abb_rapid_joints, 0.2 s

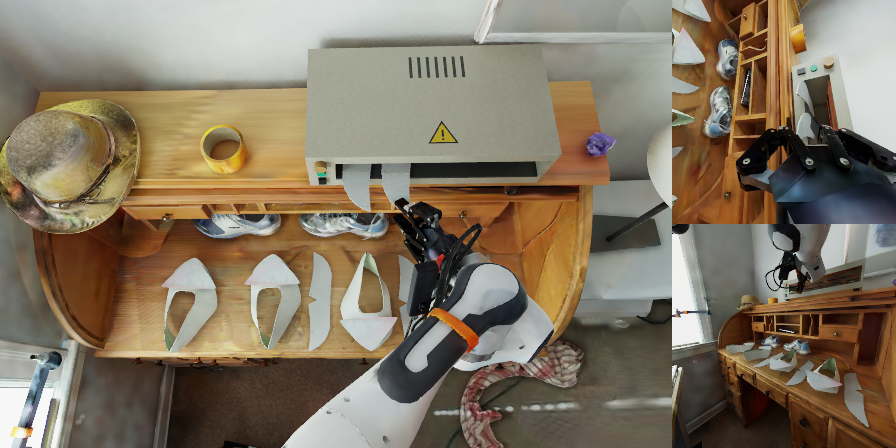R joints -10 16 -30 -100 84 100 -9, 677 -198 600, 67 67 -32, 39 4 92, 40. Camera 335 -145 1435, 34 8 -94, 16 -99 -2
MoveAbsJ [-9.5,15.9,-29.7,-100.3,83.9,100.1,-9.3], vmax, fine, tool0;
g_MoveTo 40.5;

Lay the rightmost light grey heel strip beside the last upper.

MoveAbsJ [-8.9,15.8,-29.1,-101.6,86.2,102.6,-13.3], vmax, fine, tool0;
g_MoveTo 39.7;
